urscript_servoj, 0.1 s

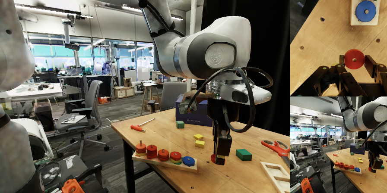R joints -26 8 5 -143 0 153 39, 444 -166 70, 0 1 -100, 87 49 1, 36. Camera 62 -307 319, 63 74 -21, 76 -65 -2
servoj([-0.4559, 0.1475, 0.0910, -2.5018, 0.0054, 2.6653, 0.6851])
rq_move(142)

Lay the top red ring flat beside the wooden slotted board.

servoj([-0.4562, 0.2650, 0.0714, -2.4394, -0.0283, 2.7252, 0.6830])
rq_move(254)
